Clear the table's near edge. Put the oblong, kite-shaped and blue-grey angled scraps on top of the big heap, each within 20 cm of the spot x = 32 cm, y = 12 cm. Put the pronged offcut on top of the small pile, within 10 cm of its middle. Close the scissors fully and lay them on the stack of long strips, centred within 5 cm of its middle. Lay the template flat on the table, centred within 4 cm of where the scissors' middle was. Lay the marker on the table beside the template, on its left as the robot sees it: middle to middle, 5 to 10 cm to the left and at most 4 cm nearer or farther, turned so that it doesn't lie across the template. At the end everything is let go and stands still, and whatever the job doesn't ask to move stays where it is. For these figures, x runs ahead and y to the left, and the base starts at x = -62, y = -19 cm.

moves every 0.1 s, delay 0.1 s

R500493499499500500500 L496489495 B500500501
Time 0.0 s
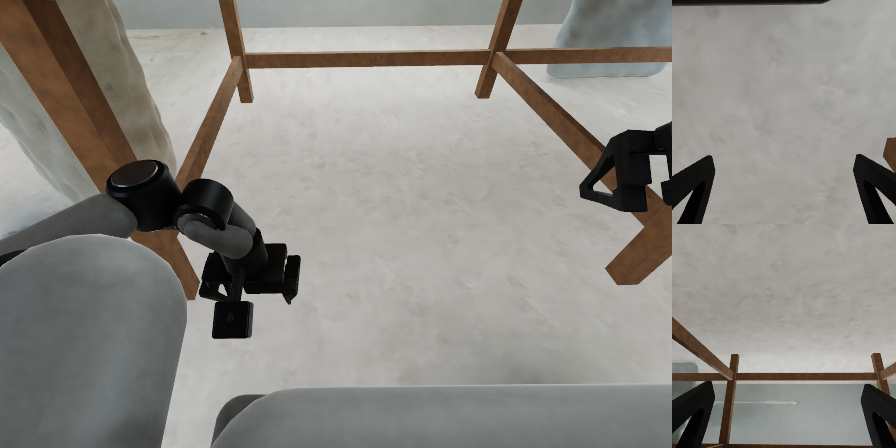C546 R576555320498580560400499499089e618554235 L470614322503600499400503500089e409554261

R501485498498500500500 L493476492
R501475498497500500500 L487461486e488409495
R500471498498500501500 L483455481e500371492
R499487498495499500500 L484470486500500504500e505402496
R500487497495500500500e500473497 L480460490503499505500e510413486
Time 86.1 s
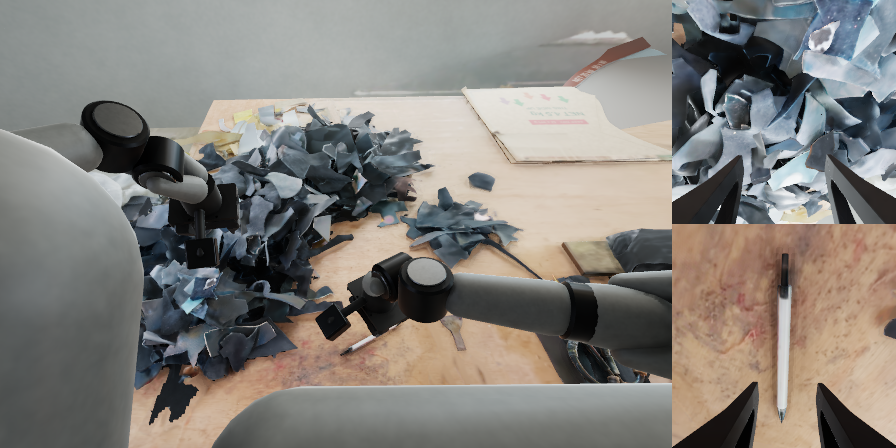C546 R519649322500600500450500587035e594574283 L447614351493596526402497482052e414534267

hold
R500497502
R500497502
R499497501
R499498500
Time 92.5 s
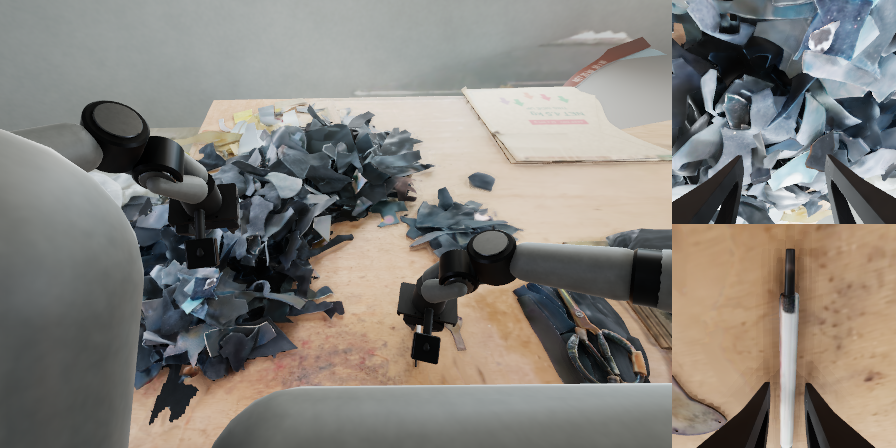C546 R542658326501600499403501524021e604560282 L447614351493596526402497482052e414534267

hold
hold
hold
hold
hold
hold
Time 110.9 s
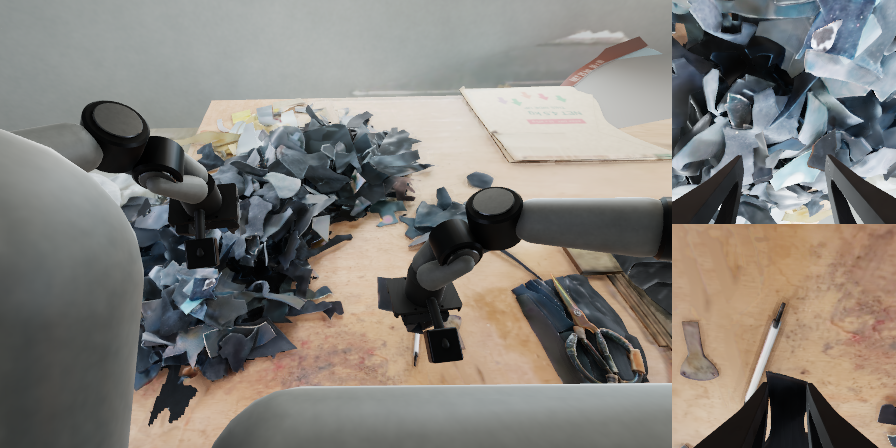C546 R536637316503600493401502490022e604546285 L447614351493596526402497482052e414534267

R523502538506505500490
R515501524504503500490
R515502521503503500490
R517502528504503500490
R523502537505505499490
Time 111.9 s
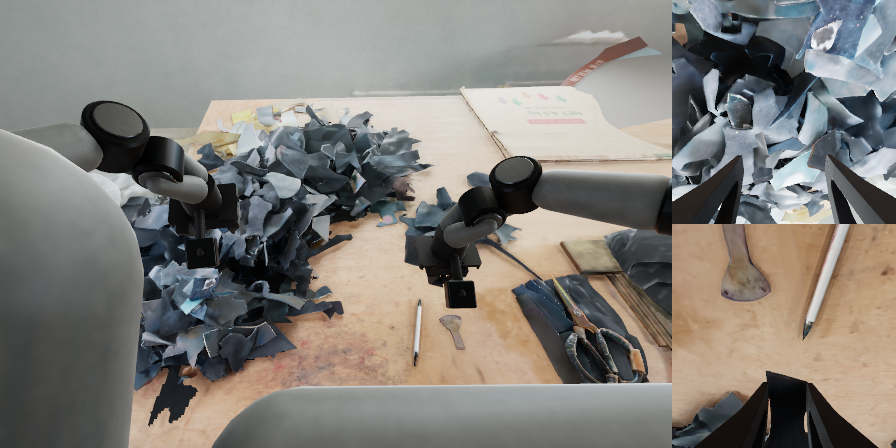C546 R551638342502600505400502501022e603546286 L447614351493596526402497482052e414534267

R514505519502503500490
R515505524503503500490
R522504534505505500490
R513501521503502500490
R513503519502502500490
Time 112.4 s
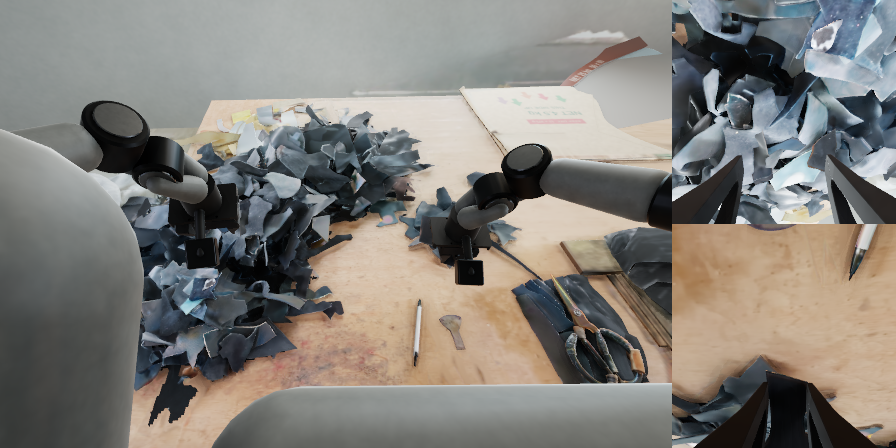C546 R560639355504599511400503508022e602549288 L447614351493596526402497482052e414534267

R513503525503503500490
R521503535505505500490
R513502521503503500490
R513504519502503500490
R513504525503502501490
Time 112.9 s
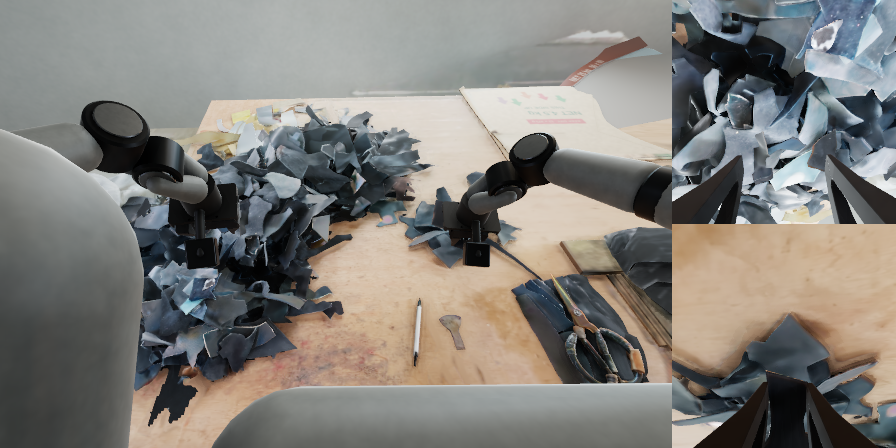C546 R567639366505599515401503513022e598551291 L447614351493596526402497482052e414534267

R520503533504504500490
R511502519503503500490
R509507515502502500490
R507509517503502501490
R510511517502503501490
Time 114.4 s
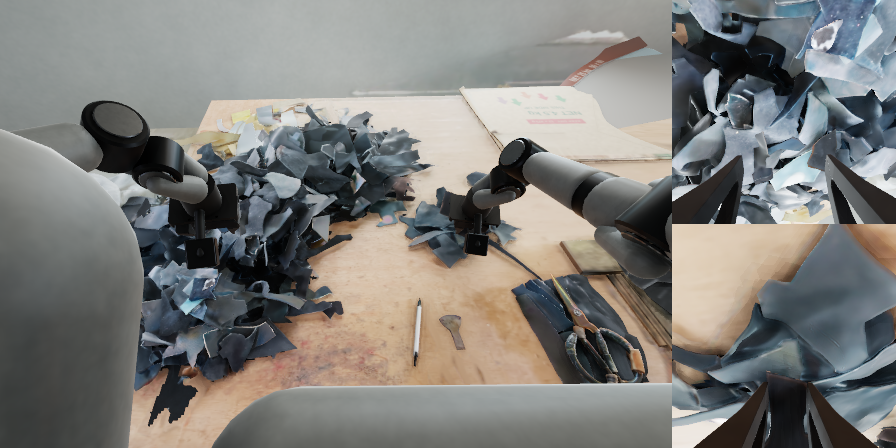C546 R577649383505597523402500520022e583558301 L447614351493596526402497482052e414534267

R500503499499500500520
R499501499500500500518e501503499
hold
hold
R503502499
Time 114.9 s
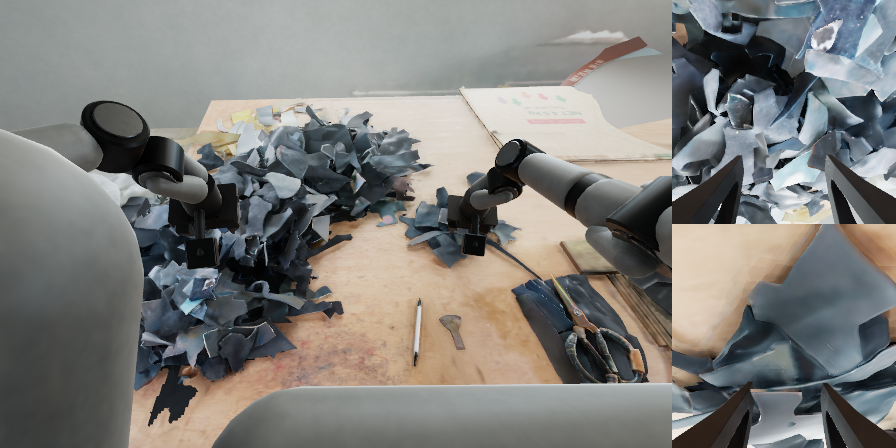C546 R576649383504597523402500519040e581559301 L447614351493596526402497482052e414534267

R502501499
R501501499
hold
hold
hold
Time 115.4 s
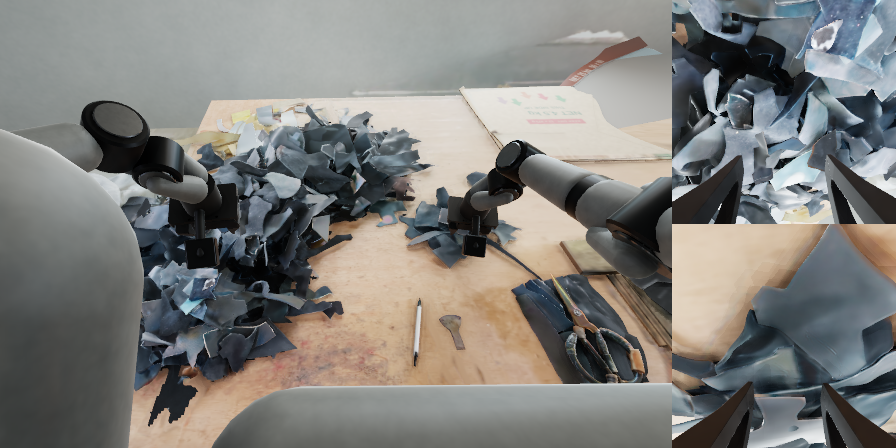C546 R576650383505597522402500519040e581559301 L447614351493596526402497482052e414534267

R500485498
R500470495
R504458483
R509450477
R511461469
R513476469
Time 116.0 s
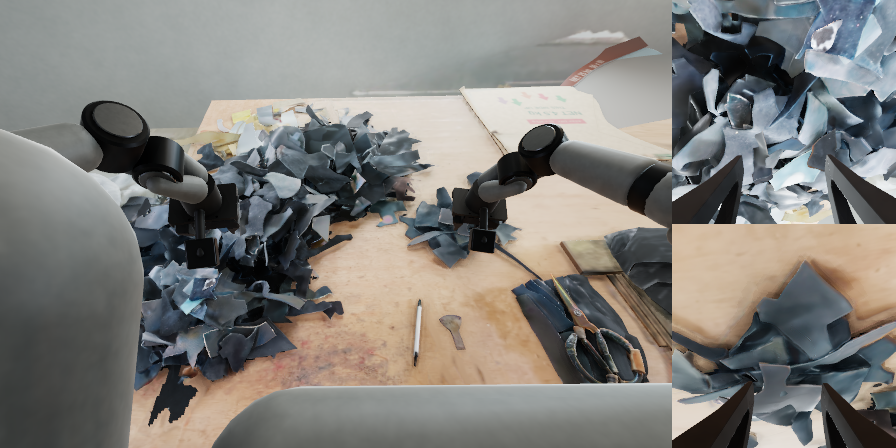C546 R574636374503598522402499518040e597552292 L447614351493596526402497482052e414534267

R509483472
R505487479
R503488484
R502487488
R502489488
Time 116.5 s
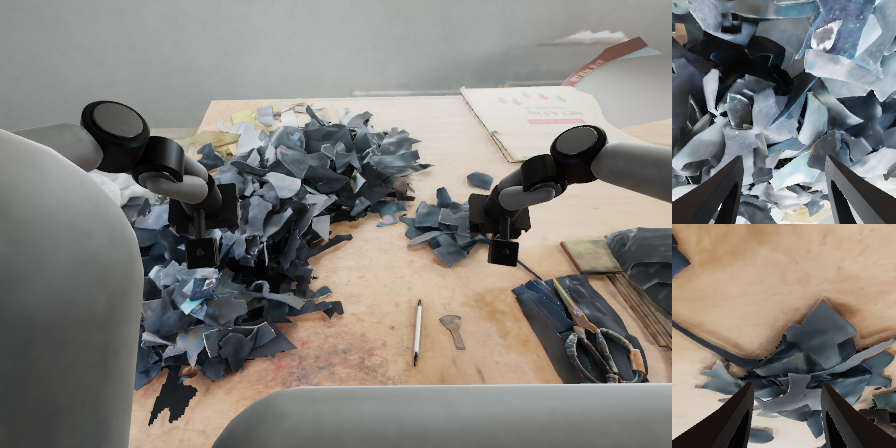C546 R576630362504598521402500519040e608543282 L447614351493596526402497482052e414534267

R503491491
R502492493
R500493495
R500494495
R500494495
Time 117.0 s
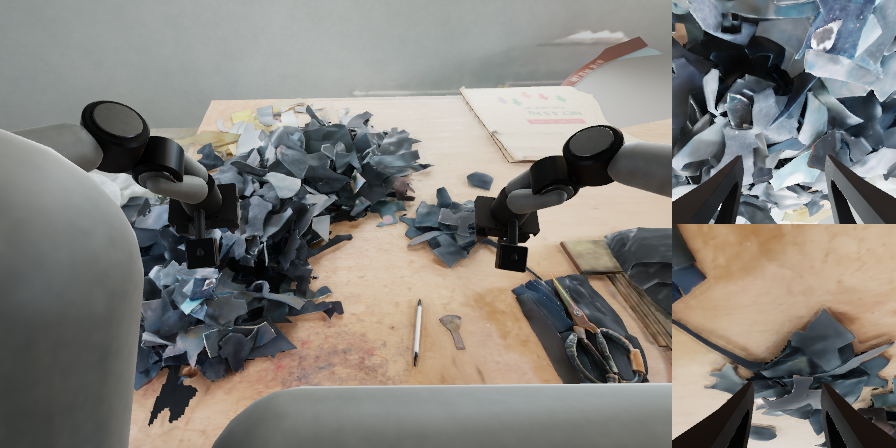C546 R577628357504598521402500519040e610539279 L447614351493596526402497482052e414534267

R500493495
R500493495
R500495498
R500496500
R500497501
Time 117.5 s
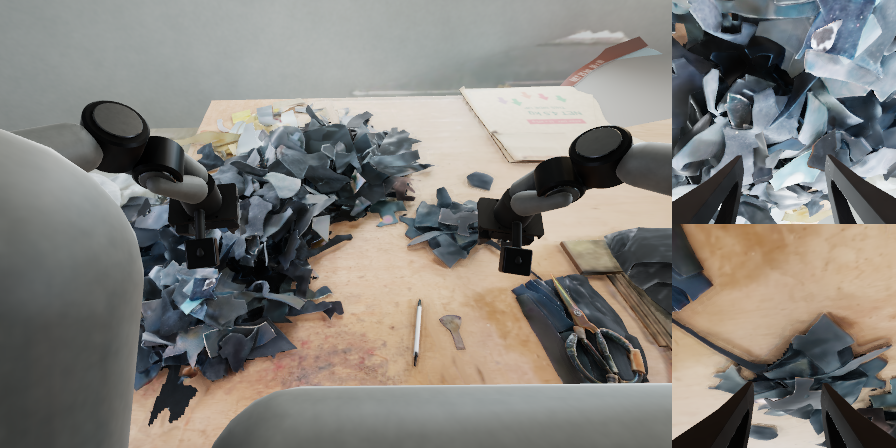C546 R577626355504598521402500519040e612538277 L447614351493596526402497482052e414534267

R500497501
R499497501
R500497501
R499497501
hold
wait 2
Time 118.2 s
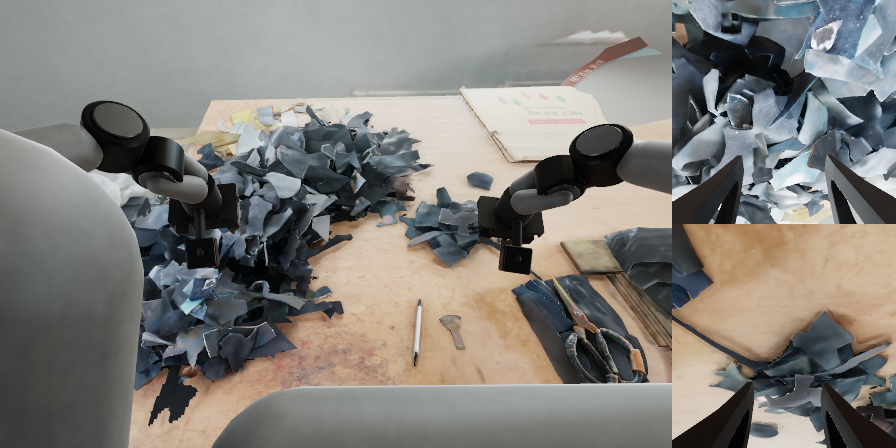C546 R577626355505597522402500520040e612537277 L447614351493596526402497482052e414534267

hold
hold
hold
hold
hold
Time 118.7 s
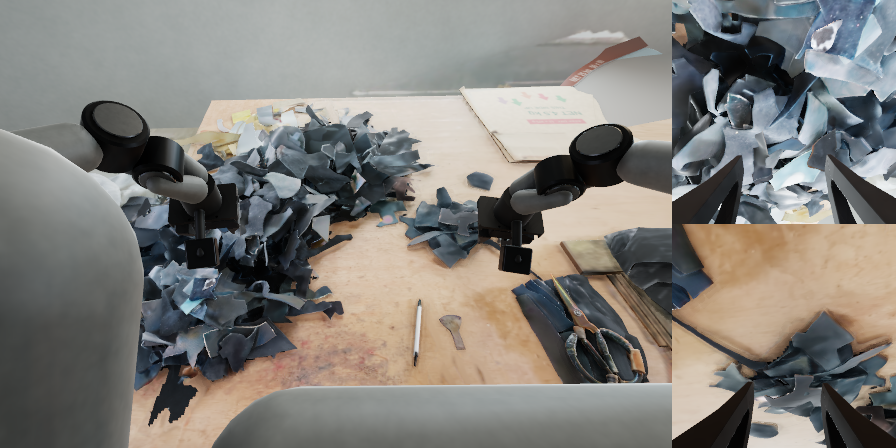C546 R577626355505597522402500520040e612537277 L447614351493596526402497482052e414534267

hold
hold
hold
hold
hold
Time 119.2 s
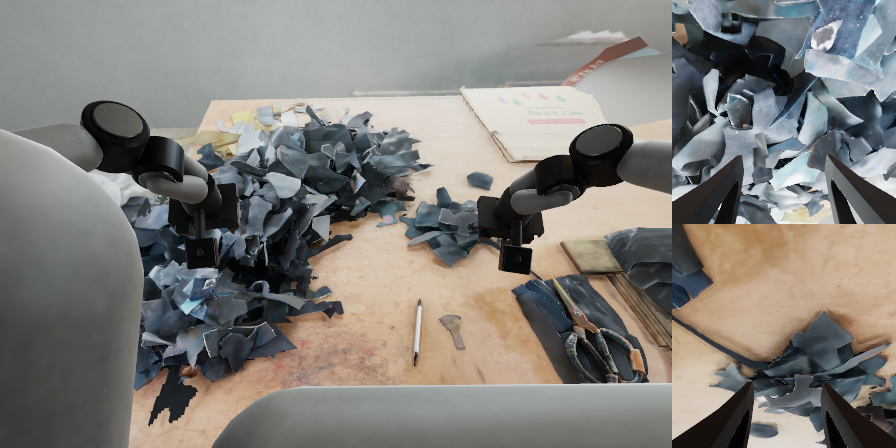C546 R577626355505597522402500520040e612537277 L447614351493596526402497482052e414534267

done
